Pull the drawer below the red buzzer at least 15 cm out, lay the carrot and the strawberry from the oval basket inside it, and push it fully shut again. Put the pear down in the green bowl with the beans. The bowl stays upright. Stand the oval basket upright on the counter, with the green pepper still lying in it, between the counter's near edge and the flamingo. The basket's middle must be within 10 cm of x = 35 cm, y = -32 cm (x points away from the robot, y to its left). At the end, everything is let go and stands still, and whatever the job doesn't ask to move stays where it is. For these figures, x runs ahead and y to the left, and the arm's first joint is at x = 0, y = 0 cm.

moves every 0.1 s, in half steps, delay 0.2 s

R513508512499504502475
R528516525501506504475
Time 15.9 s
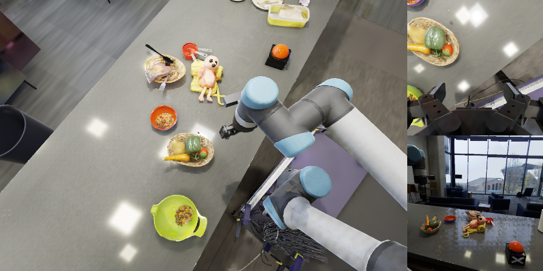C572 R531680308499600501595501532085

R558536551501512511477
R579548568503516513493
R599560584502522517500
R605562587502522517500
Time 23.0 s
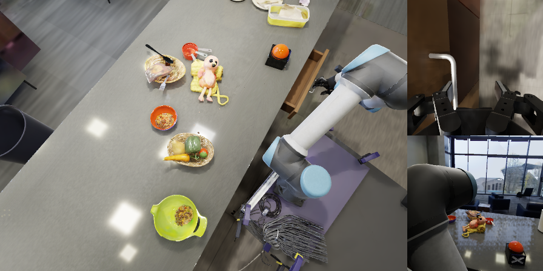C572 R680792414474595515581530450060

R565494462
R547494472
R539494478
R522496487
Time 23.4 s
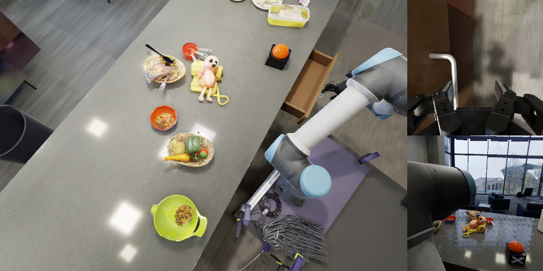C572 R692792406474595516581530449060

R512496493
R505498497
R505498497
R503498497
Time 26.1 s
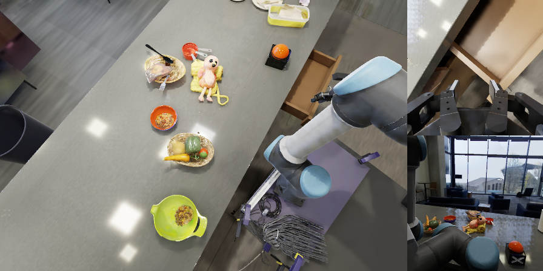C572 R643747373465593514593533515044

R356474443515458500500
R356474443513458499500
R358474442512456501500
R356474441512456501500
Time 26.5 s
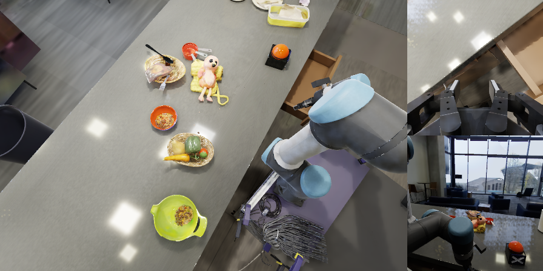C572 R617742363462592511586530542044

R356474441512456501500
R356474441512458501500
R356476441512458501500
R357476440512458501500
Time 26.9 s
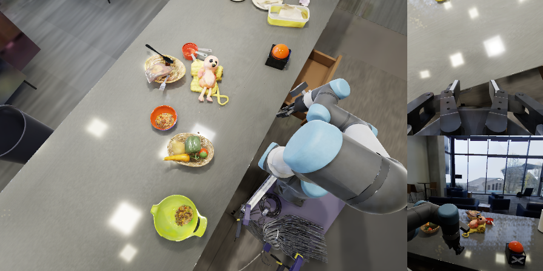C572 R591737352459591508570526566044

R357476440512456501500
R357474440512456501500
R357476440512456501500
R357476440512458501500
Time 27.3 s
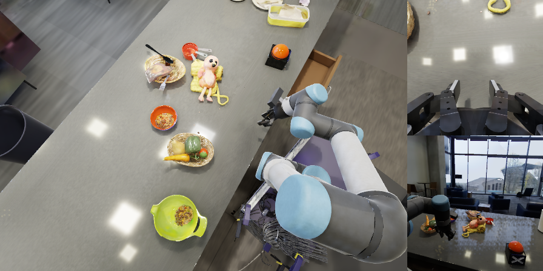C572 R566732341458591504550520584044

R357476440512458501500
R359474440512458501500
R359474440510458501500
R359476440511458499500
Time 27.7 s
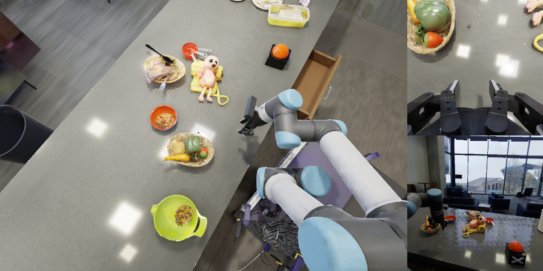C572 R540727330457590499525512596044

R356484441513458499500
R356490441513456499500
R357500440510464501500
R357506440506472500500
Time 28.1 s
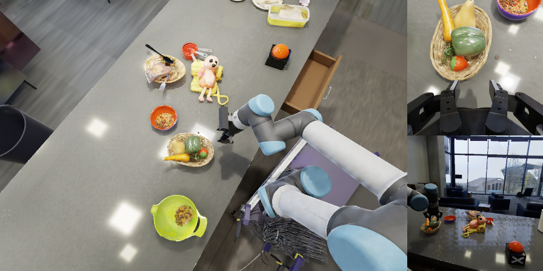C572 R514723319458591495498505600044

R361518441502486501500
R362522443500494500500
R380528448
R396528455
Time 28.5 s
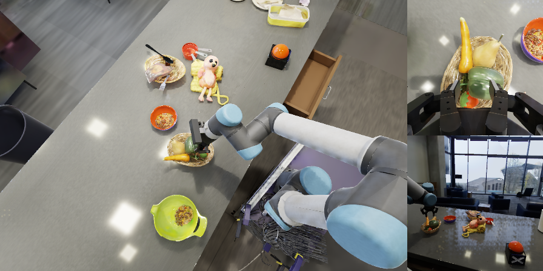C572 R488724309459591492482500598044

R430524468
R450518478
R476510489
R489506495
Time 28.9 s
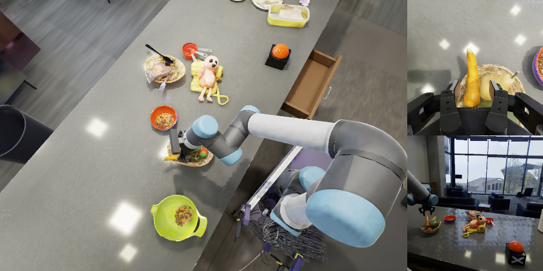C572 R471728302459591492482500598044

R499504498
R499504498
hold
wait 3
R492520498500498500500
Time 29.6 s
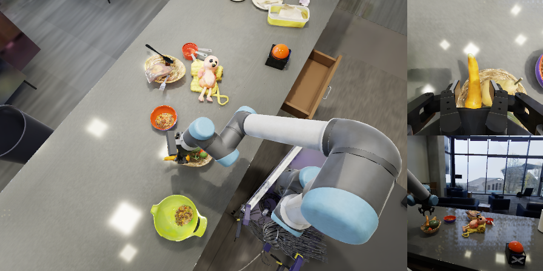C572 R469729301459591492482501598044

R487538496500496500500
R479556494
R477558494
R476550496
R482540497
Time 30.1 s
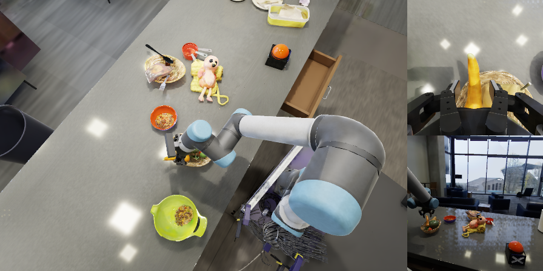C572 R466738300459591491481501598044

R490520499500500500460
R496510499500500500460
R498500499500500500460
R500502500500500500474
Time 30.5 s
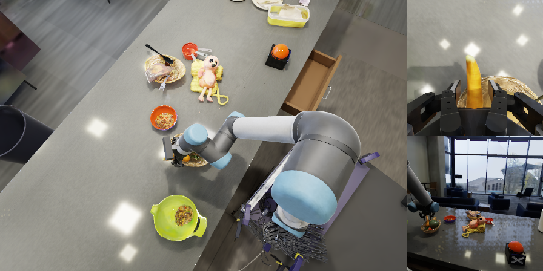C572 R464743300459591491481501598034

R500500500500500500481
R500500500500500500481
R500500500500500500481
hold
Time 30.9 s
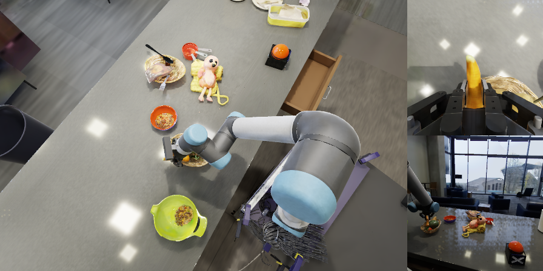C572 R463743300459591491481501598019

R485488496
R469476493
R453454489
R449442490
R459410491
R474388495
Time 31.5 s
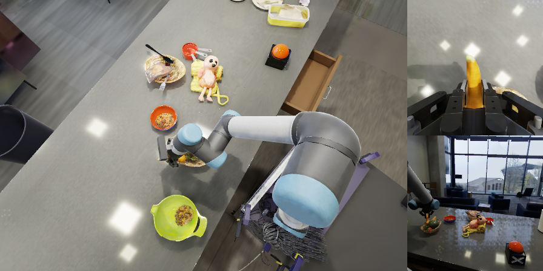C572 R458738298459591491480501598019

R522380519498508499490
R561388542497518497490
R604436568493530494490
R619478579491538493490
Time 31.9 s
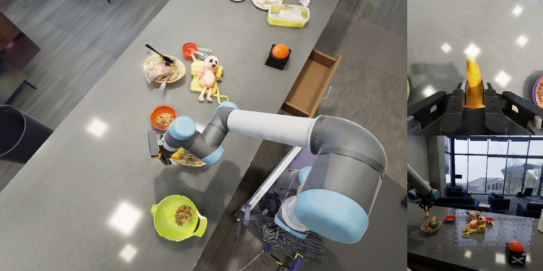C572 R456720299460591491483502599019

R632516586490540493490
R632518586490540493490
R632520584490540493490
R632520584490540493490
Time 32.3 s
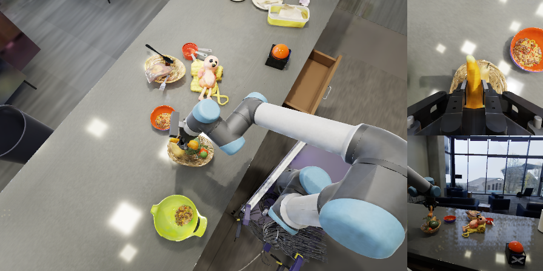C572 R478716314462592495506508600019

R633520582490540493490
R630522584490538493490
R631522582491538495490
R630522584491538493490
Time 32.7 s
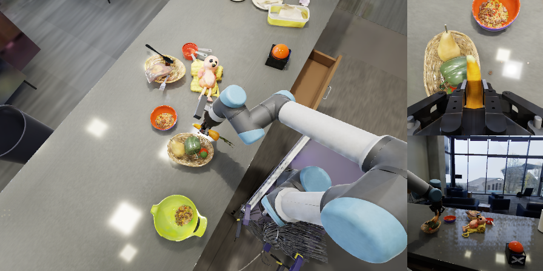C572 R502720329466594498531513594019

R633522582491540493490
R633522582490540493490
R633522581490540493490
R633522582490538493490
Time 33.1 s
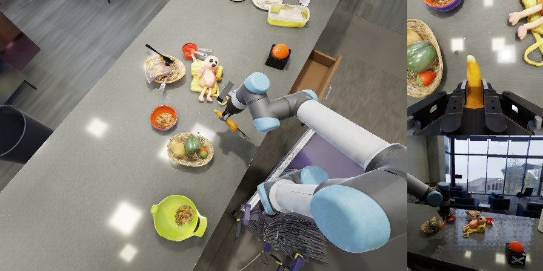C572 R526724345470595501554517582019

R633524582490538493490
R632524584490538493490
R630524584490538493490
R630522584490540493490
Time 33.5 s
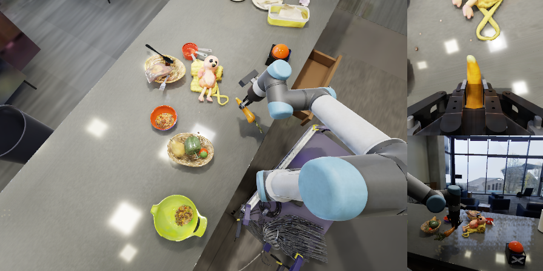C572 R550728361474597501573519565019

R633522582490540493490
R633522582490540493490
R633524582490538493490
R632524584490538493490
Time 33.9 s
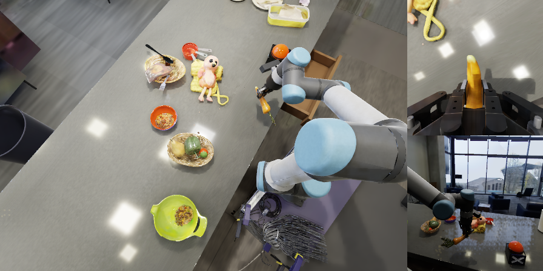C572 R574732376479598501588519544019

R632524584490540493490
R632524584490540493490
R631524582490540493490
R633524582490538493490
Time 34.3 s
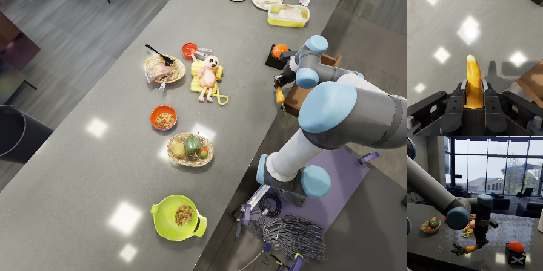C572 R598737392483599499597517520019

R633524582490540493490
R633524582490540493490
R631524580490540493490
R631526580490538493490
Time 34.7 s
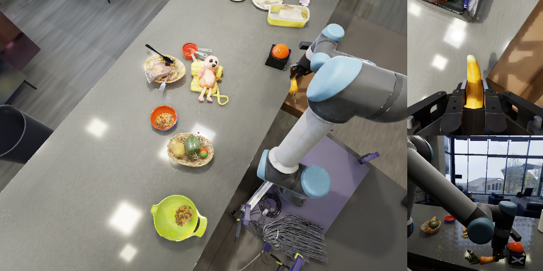C572 R622741407487599496599512494019

R631526580490538493490
R633526582490540493490
R628542579488542492490
R622560575488546492490
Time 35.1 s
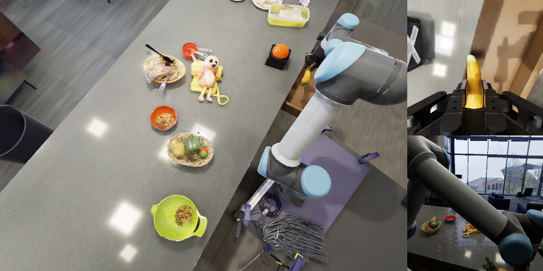C572 R646745423491599493595507469019

R593600555491532495490
R570624540494516498490
R534636518
R518630509
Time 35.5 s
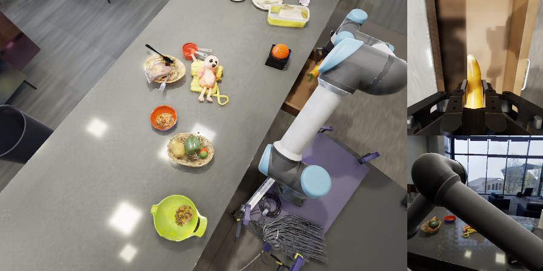C572 R666758435492599488585500448019

R504604499
R502584499
R502556499
R502546499
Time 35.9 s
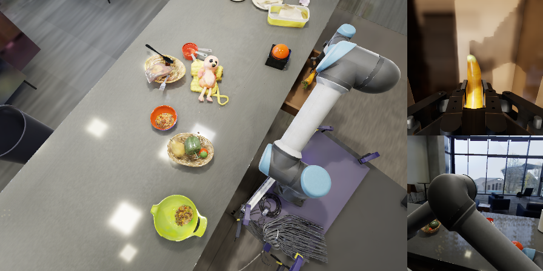C572 R669780437492599488585500447019

R502524499500500500525
R502512499500500500525
R502504499500500500525
R502504499500500500515
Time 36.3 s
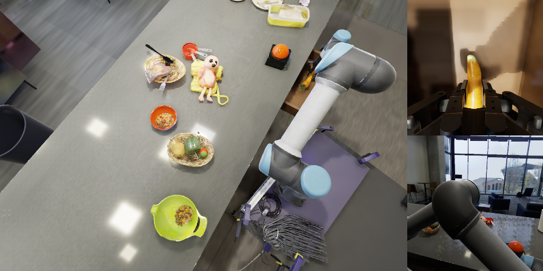C572 R669787437492599488585500447024

R502502499
hold
hold
hold
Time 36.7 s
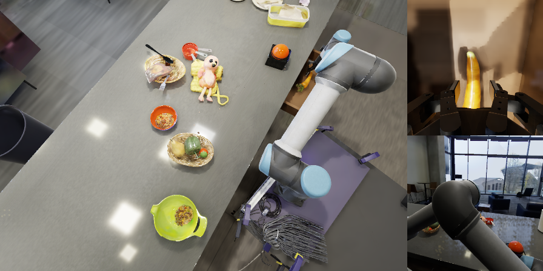C572 R669787437492599488585500447044

R501480502
R503460505
R507414510
R510384515
R498352508
R484344498
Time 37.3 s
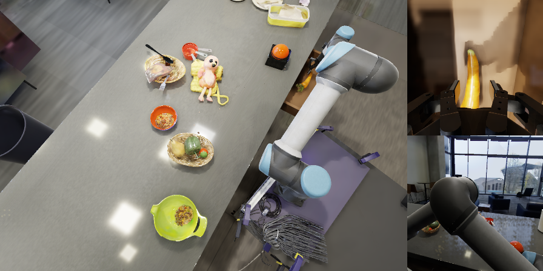C572 R670779438492599487585500447044

R449360467508480500500
R422384445512460503500
R393424421513446504510
R384444416513448504510
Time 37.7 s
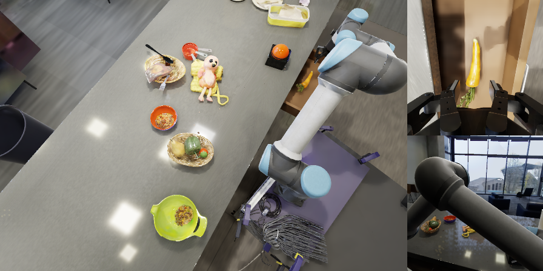C572 R665754435492599489588501453044

R378464408513450504509
R378464408513450506500
R378466408513450506500
R378466408513450506500
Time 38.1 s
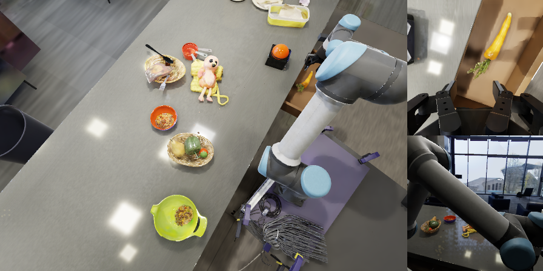C572 R645746418492599494599507485054

R378468408513450504500
R379470406513450504500
R377470406513450504500
R377470406513452506500
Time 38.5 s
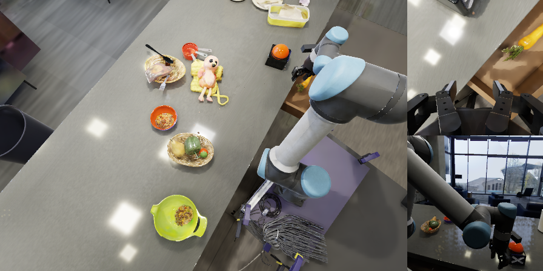C572 R623741401490600498598510517054

R377470406513452506500
R379470406513452504500
R379470406513450504500
R377470406512450503500
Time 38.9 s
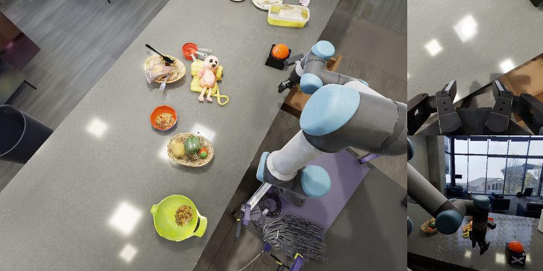C572 R600736383487599502588511547054

R377472404511450505500
R377472404511450505500
R378474402513450506500
R378474402513450506500
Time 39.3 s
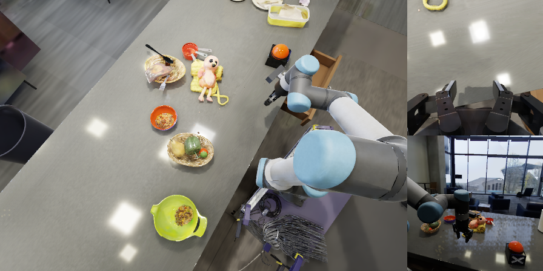C572 R578732366483599505569508572054

R376474401513450506500
R378474402511450505500
R376482399511450505500
R378488400511450505500
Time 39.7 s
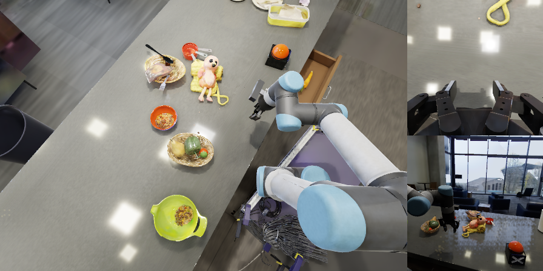C572 R556727348478597506542504591054

R376498399509458505500
R376502399508466502500
R378514400504482501500
R382520401502492501500
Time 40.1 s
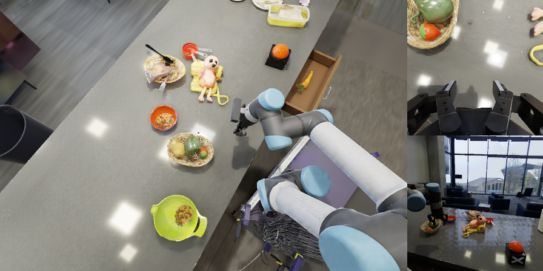C572 R534725330474596505514498599054

R399524416
R412524428
R439518452
R456514465
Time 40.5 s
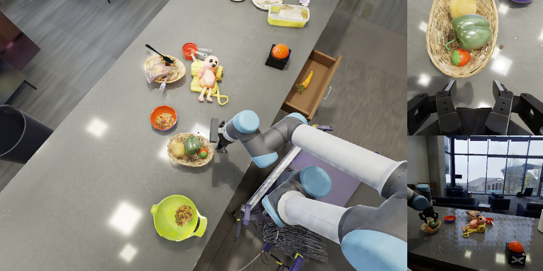C572 R512730312474596505509497600054

R480504484
R490500493
R498496499
hold
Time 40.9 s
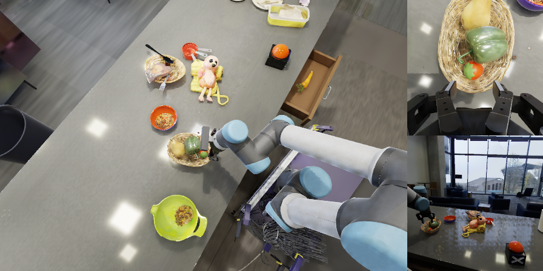C572 R507732307474596505509497600054

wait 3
R494516498500502500500
R488532499500506500500
R480562499500506500500
R475580499500506500500
R479580500
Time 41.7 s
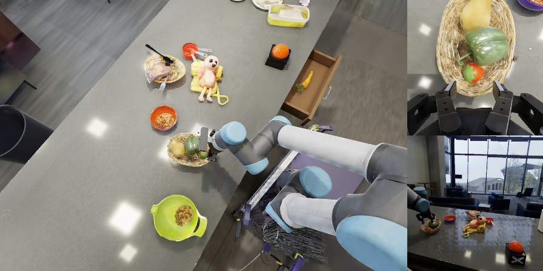C572 R505735307474596506511497599054

R485566502
R491548502
R492542500
R494532498
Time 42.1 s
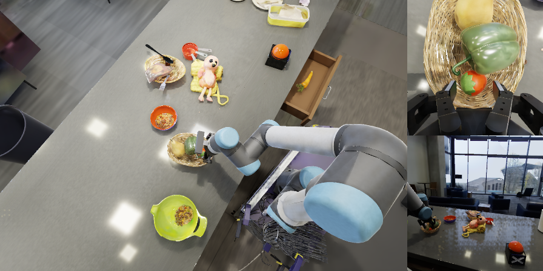C572 R501748308473596507513497599054

R494530498
R498518499500500500460
R500510500500500500460
R500504500500500500460
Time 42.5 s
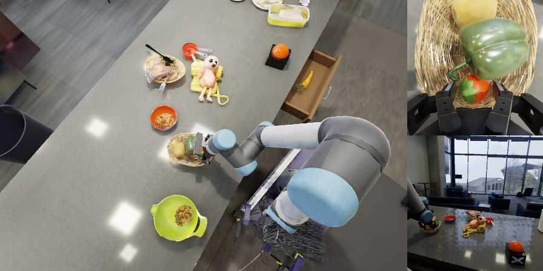C572 R499754308473596506513497599052

R500504500500500500460
R500504500500500500460
R502502499500500500460
hold
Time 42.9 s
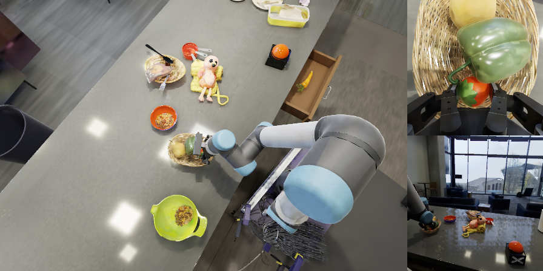C572 R499754308473596507513497599041

hold
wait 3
R504482499
R511462499
R522422496
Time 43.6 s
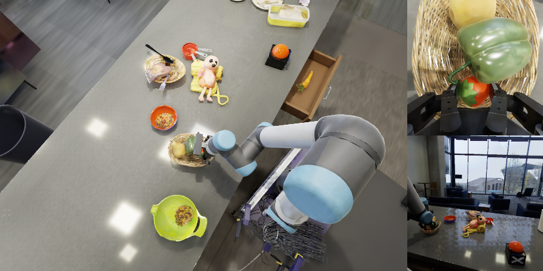C572 R500754308473596507513497599041

R529394493
R551376502500502500490
R569376513500504500490
R598416542496528501490
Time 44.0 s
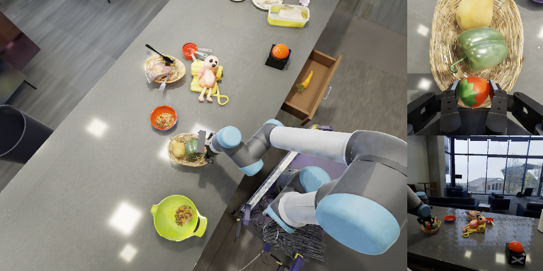C572 R505737307474596506513497599041

R614454561494550500490
R626498578490562497490
R626512578492556498490
R627524581490554497490
